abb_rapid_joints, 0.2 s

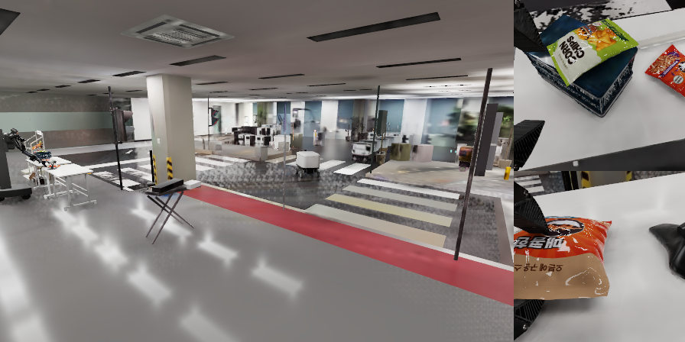R joints -13 -42 8 -29 -140 13 2, 421 -701 -6, 71 -35 -61, -54 27 -79, 63. L joints -138 136 -121 -142 -15 -1 -83, 314 398 355, 48 -12 -87, -84 21 -50, 79. Camera -1186 -7449 1100, 77 60 -22, 62 -79 0
T_ROB_R: MoveAbsJ [-13.1,-41.6,7.6,-28.9,-140.4,13.5,2.0], vmax, fine, tool0;
T_ROB_R: g_MoveTo 63.0;
T_ROB_L: MoveAbsJ [-137.8,135.9,-120.7,-142.5,-15.0,-1.4,-83.3], vmax, fine, tool0;
T_ROB_L: g_MoveTo 79.1;

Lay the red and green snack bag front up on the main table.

T_ROB_R: MoveAbsJ [-12.2,-42.0,7.3,-29.3,-140.7,13.8,1.6], vmax, fine, tool0;
T_ROB_R: g_MoveTo 59.6;
T_ROB_L: g_MoveTo 80.0;
